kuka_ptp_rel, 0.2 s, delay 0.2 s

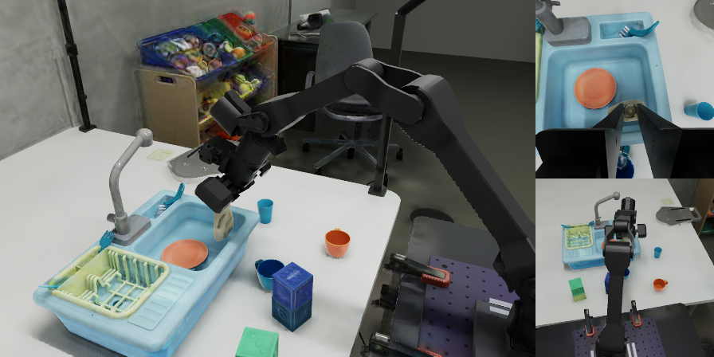R joints -15 136 104 -27 -5 -8, 556 -134 162, 51 -5 -86, -10 -100 0, 13. Camera 174 500 637, 35 -79 -50, -92 -40 0

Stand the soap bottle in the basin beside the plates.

PTP_REL {A1 0.01, A2 0.72, A3 -0.80, A4 1.54, A5 0.00, A6 0.01}
GRIP(6.2)
